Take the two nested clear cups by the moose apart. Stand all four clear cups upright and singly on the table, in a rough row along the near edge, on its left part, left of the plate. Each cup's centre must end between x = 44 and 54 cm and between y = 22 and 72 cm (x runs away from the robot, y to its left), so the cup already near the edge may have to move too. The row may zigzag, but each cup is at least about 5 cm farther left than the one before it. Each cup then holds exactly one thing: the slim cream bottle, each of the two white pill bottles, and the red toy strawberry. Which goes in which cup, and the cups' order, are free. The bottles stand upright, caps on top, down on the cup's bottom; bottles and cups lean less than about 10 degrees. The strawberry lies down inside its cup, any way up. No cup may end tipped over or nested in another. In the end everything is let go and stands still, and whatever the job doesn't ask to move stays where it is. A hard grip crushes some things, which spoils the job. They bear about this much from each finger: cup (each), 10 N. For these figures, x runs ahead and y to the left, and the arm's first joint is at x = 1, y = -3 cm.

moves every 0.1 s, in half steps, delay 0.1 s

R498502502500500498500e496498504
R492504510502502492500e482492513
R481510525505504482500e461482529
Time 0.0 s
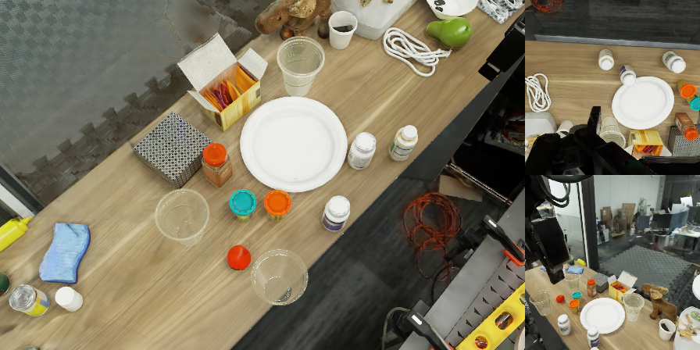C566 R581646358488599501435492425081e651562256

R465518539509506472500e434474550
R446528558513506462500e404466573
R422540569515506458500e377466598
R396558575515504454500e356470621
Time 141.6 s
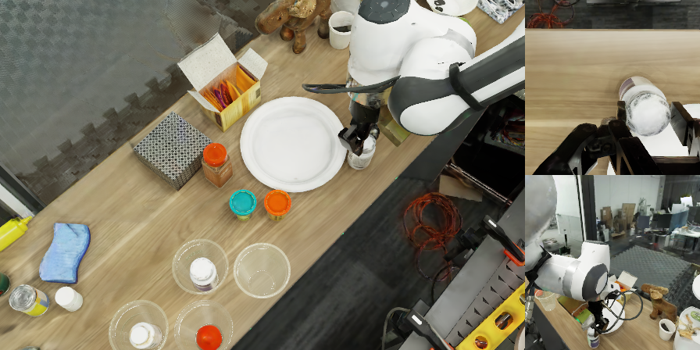C566 R553730370510599490430500429039e625587337

R500500500500500500461
R500500500500500500461
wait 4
R500468500
R500436500
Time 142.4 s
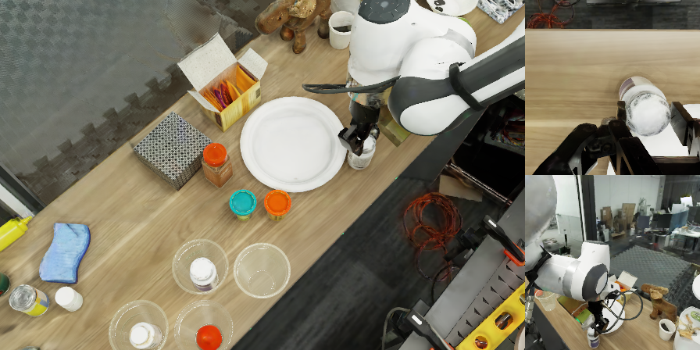C566 R552730370510599490430500429039e626586337

R502392500
R508362498
R508346492
R507344482
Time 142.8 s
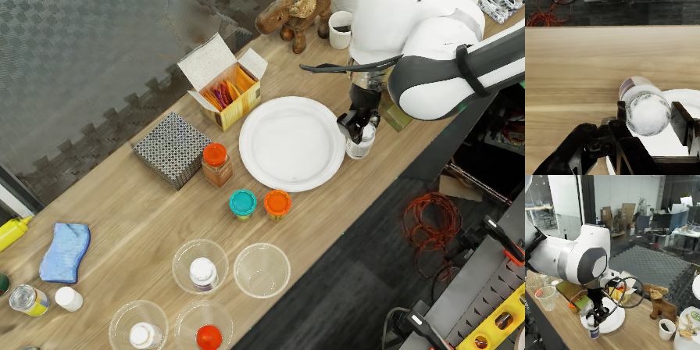C566 R550716371508599490428499430039e628580331

R484378448
R463410421
R443452396
R430478386
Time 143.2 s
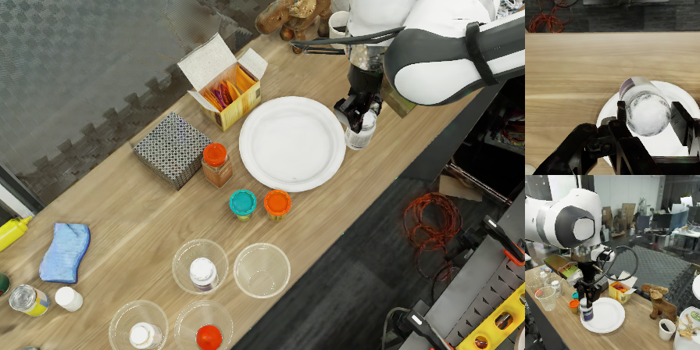C566 R545698363509599490429499430039e627570318

R424492384
R416496385
R410496387
R404496389
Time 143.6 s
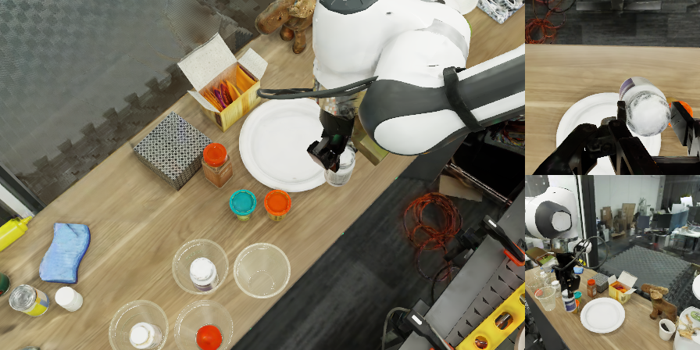C566 R534697345511599491431501428039e621567314

R400496389
R398498389498504506490
R394502391496504506490
R393504393494504506490
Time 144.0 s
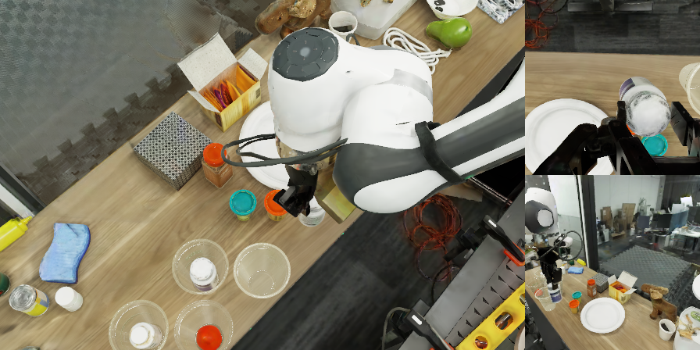C566 R522697326512599493431503428039e613568312

R393508399494504504490
R393512403494502504490
R418510437494502502490
R443510466492502502490
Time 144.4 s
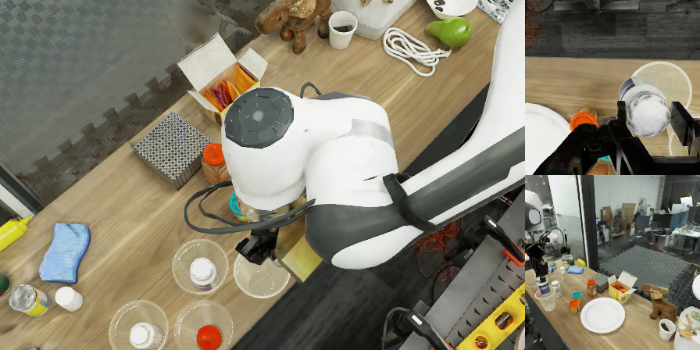C566 R509698309510599493430502428039e605570313

R466508495494502500490
R476506507494502500490
R480504509
R482502507
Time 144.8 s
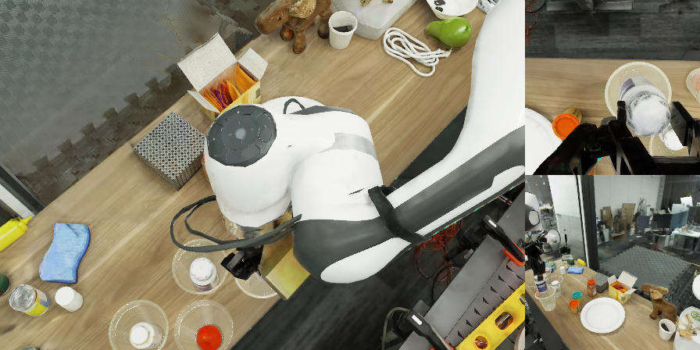C566 R505699305510599492430501428039e602572314

R482500505
R482500507
R486502504
R490502502
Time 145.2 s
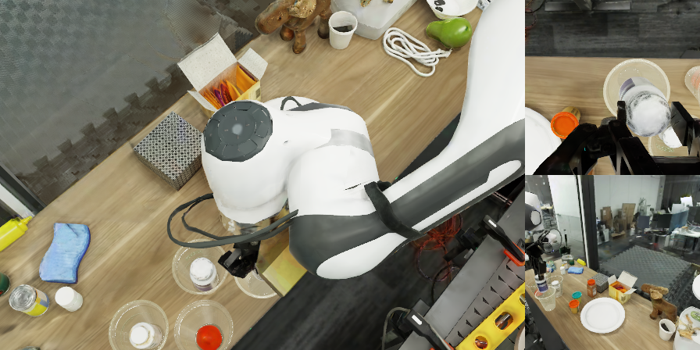C566 R504699306509599491430500429039e601573315

R494502500
hold
hold
hold
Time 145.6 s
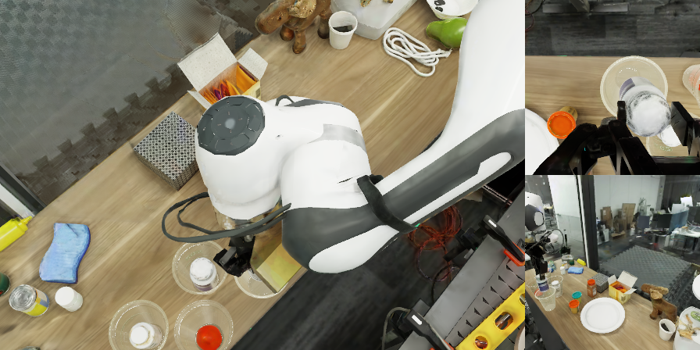C566 R503699306510599489430499429039e600574317

hold
hold
hold
R504498502
R504498502
R504498502
R504498502
R504498502
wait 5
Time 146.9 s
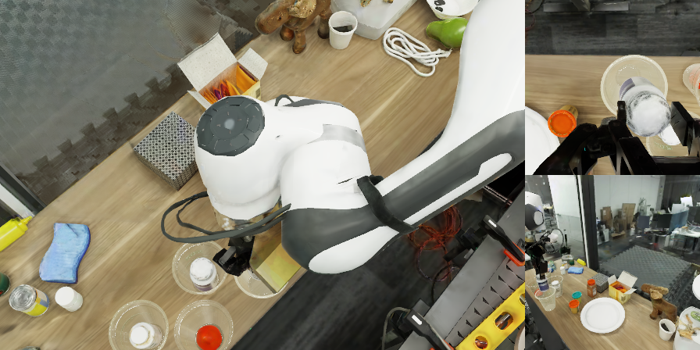C566 R503699306510599490430499429039e600574317

hold
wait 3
R496524498
R494550496
R492574496
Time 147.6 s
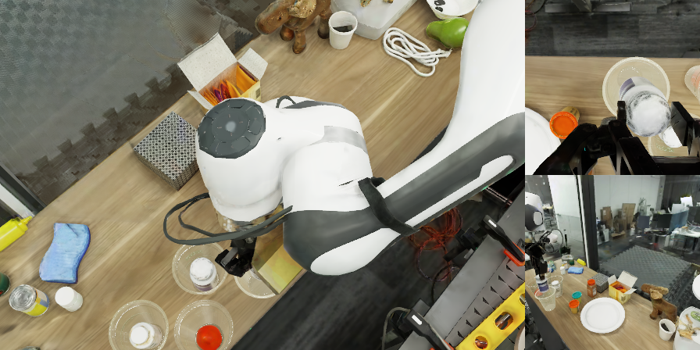C566 R504700306510599491430501429039e600574317

R488590490
R486596486
R484600485494500502490
R484592485494500502490
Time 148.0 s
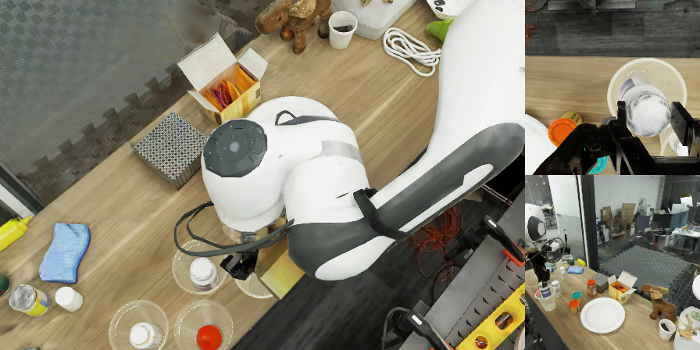C566 R505710307511599492430502429039e596578319

R482584487494500504490
R480566489494500504490
R480554491
R480540491
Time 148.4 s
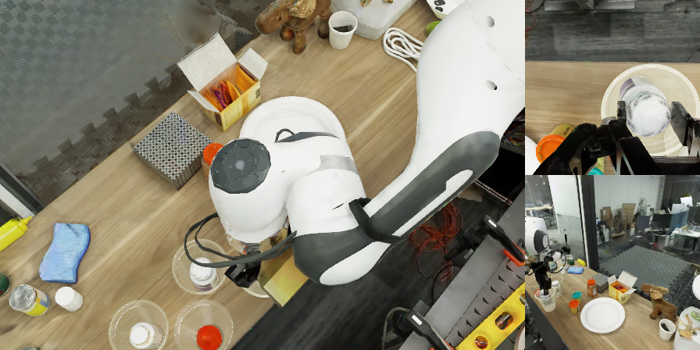C566 R506720307511599491430502429039e592583323

R482532491
R482526489
R480524489
R480522491
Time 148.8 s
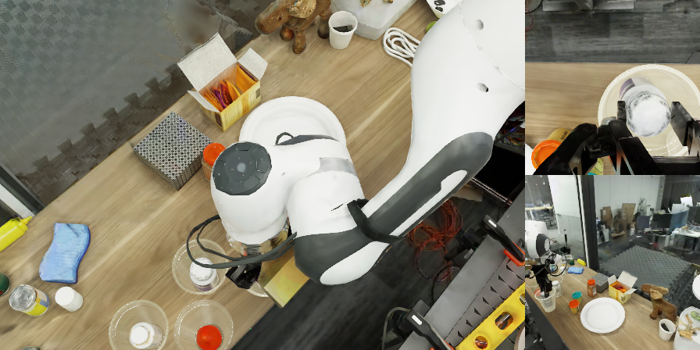C566 R506723307511599491430501429039e591584324

R480520491
R482520491
R482518491
R482518491
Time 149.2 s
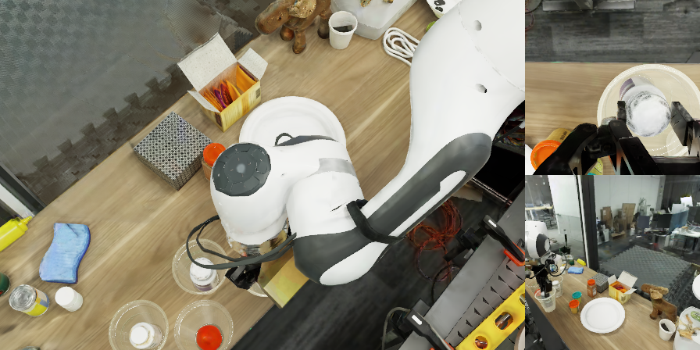C566 R505723307511599491430501429039e591585324

R484518491
R488512492
R494508496
hold
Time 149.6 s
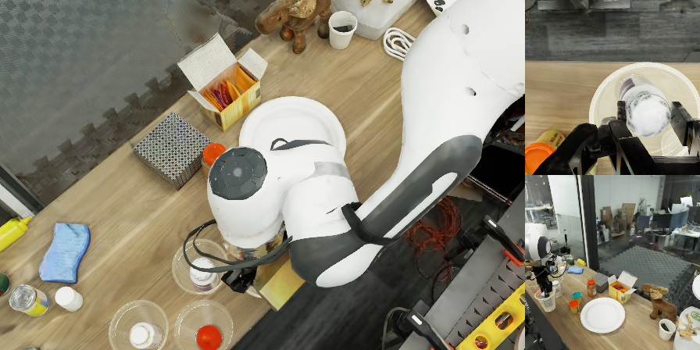C566 R503725305510599490430499429039e589587325

hold
R502496502
R502496502
R502496502
R502496502
R502496502
R502496502
R502496502
R502496502
R502496502
R502496500
R504496500
R504498500
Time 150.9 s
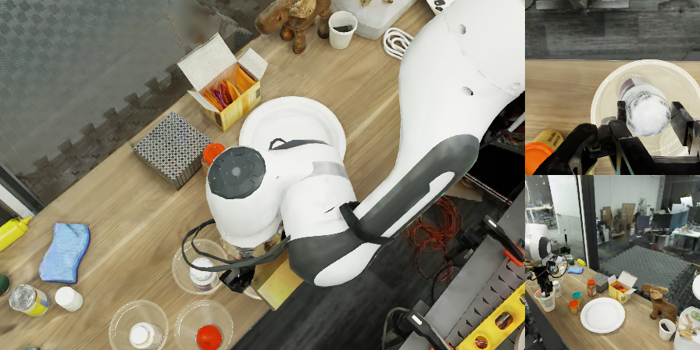C566 R503726306509599489430499429039e589588326

R504498498
R504500498
R504500496
R504504496
R502508498
R500512498
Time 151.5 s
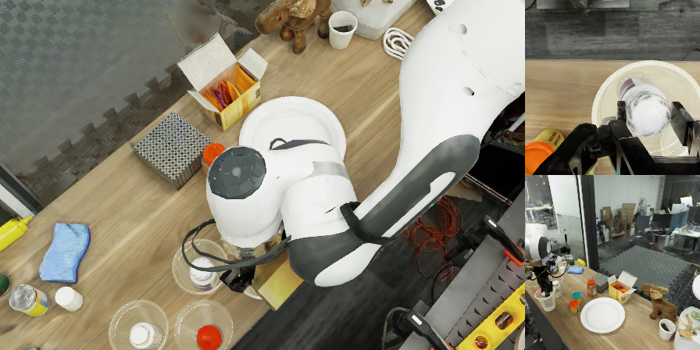C566 R503726306509599490430499429039e589587325

R498514500
R496518500
R496520500
R496520500
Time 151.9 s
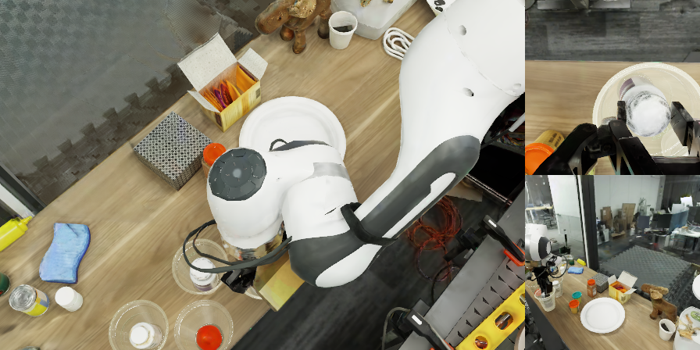C566 R504726306510599490430500429039e589588325

R496520498
R494518498
R494516496
R494516496498502500514
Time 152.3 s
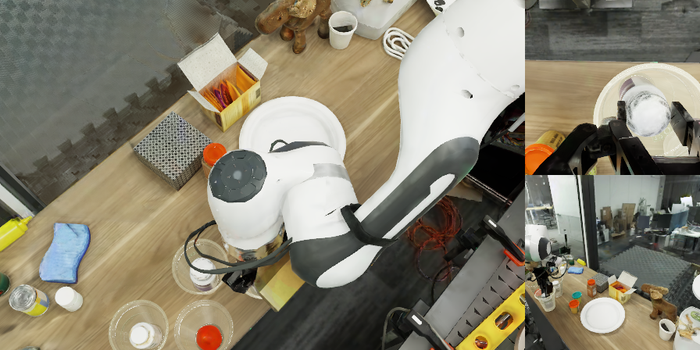C566 R504727306510599491430500428039e589588325

R494516496498502500508
R494516496498502500508
R494514498
R494510498
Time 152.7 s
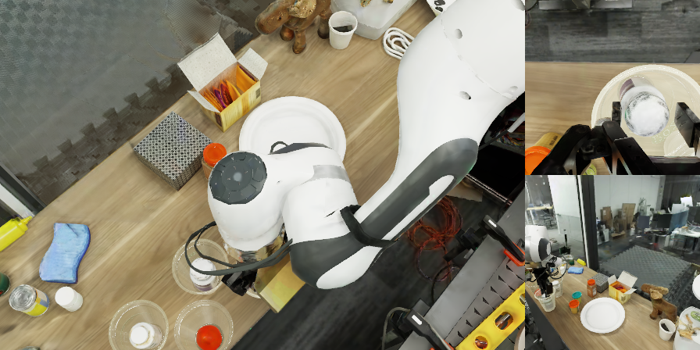C566 R504728306510599490430500429047e588588325

R492506500
R492502502
R494500502
hold
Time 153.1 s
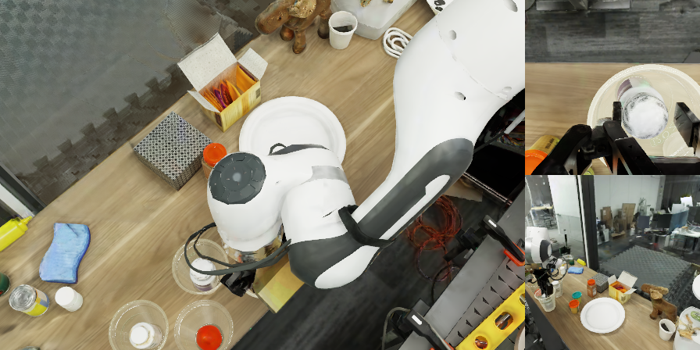C566 R503729305510599489429499429047e588589326

hold
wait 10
R502474502
R502450500
R500414500
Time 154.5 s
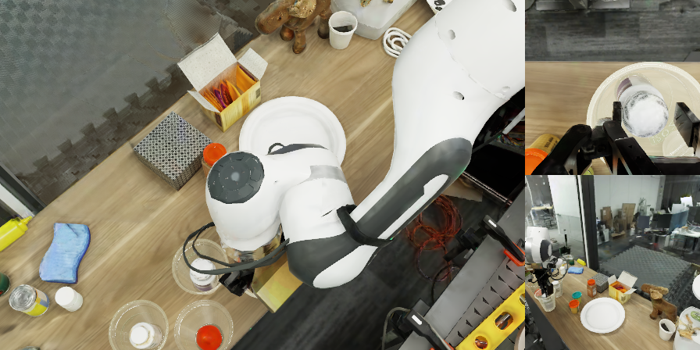C566 R503728306510599490429500429047e588589326

R502384498
R496368496500500500535
R492364494500498500535
R488374490498496500532
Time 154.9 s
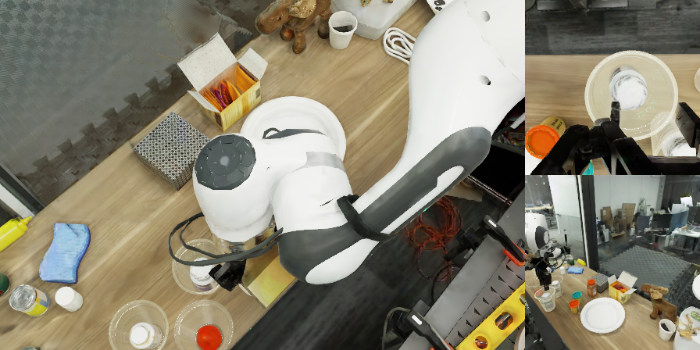C566 R500714305509599490428500430054e592583323

R482382487498496498524
R490416490498496498516
R496446494496496498508
R504472498494496500500
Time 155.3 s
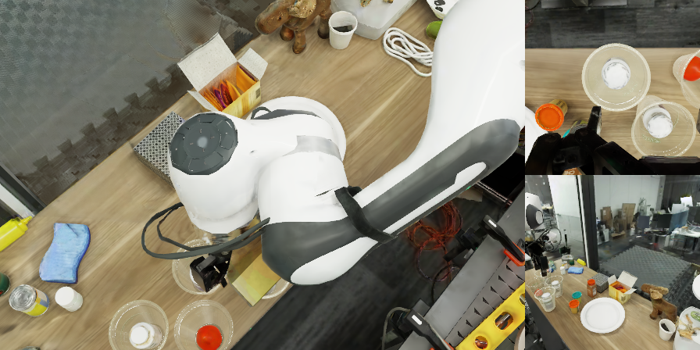C566 R496699303509599492429501430081e595577318

R508484500494498500500
R508486500494498500500
R508488498494498500500
R508486496494498500500
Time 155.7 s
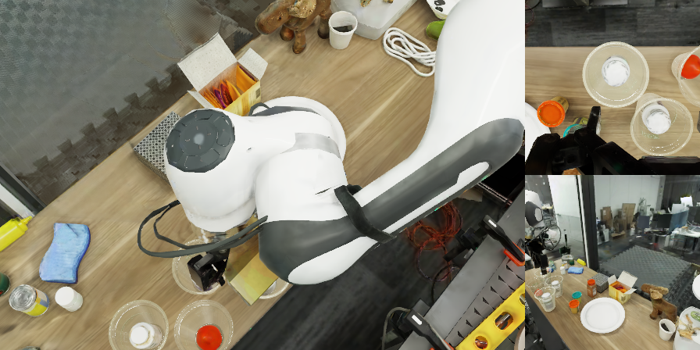C566 R496697304509599493429501430081e596576317

R508486496494498500500
R508488496494498500500
R508490500
R508494500
R508496500
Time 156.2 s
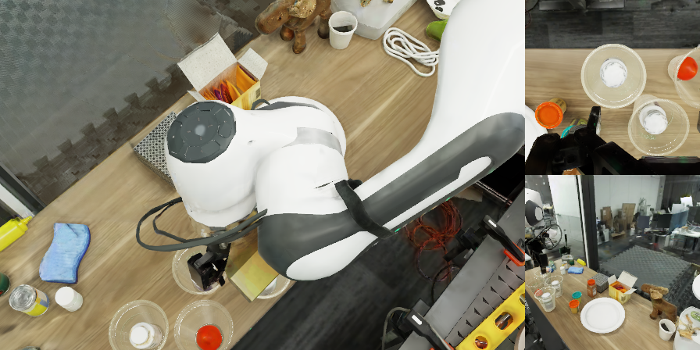C566 R496696303509599490429499430081e596576317

R506500498
R506502498
hold
hold
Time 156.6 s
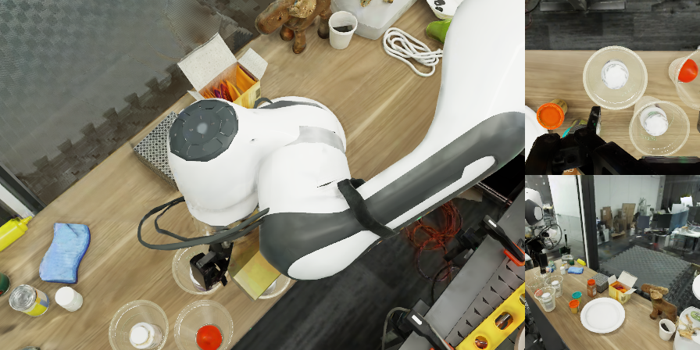C566 R497696303510599490429499429081e597575317

hold
hold
hold
hold
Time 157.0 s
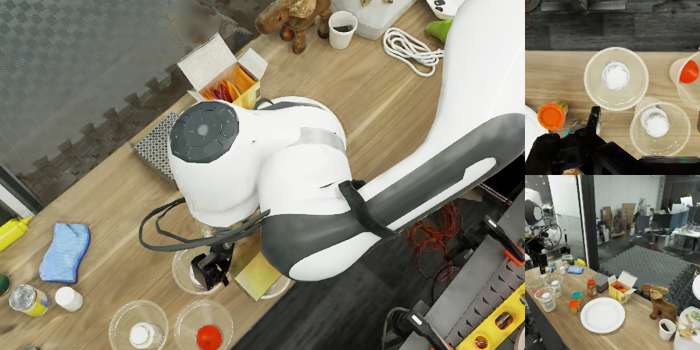C566 R497696303510599490430500429081e597575317

hold
hold
hold
hold
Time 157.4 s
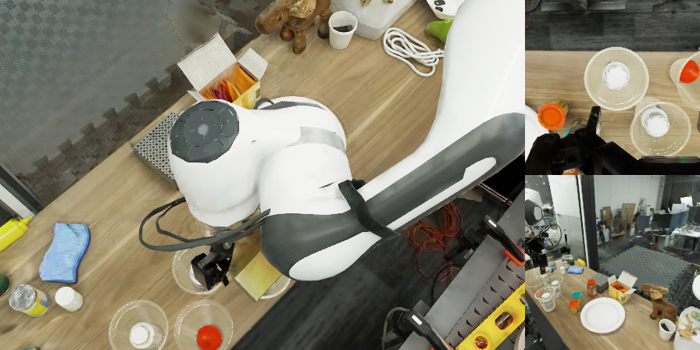C566 R497696303510599490430500429081e597575317

hold
hold
hold
hold
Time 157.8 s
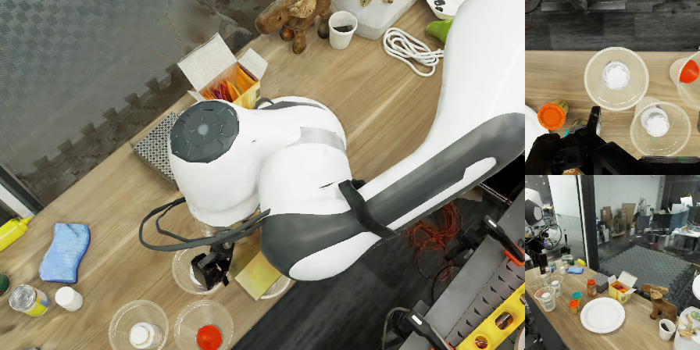C566 R497696303510599490430500429081e597575317

done
